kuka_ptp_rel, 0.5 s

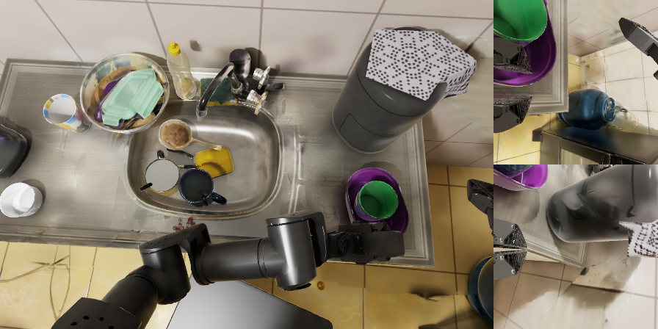R joints -21 -45 6 -96 -26 43 41, 594 -311 153, 65 51 -56, 61 -79 0, 0. L joints -27 8 -54 -111 12 65 -11, 409 -195 80, 38 -68 -63, -91 -41 -11, 30. Camera 198 87 969, 27 12 -96, 40 -92 0

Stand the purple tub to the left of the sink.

L: PTP_REL {A1 -1.36, A2 1.90, A3 -2.16, A4 2.13, A5 4.99, A6 -3.62, A7 4.01}
L: GRIP(0.0)
